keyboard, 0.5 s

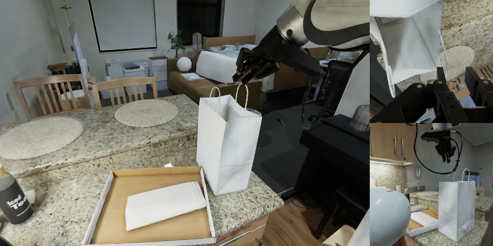R 171 174 584, -45 78 43, -89 -36 -28, 30. Camera 649, 0 49 87, 100 0 0

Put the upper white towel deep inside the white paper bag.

> r1 x1
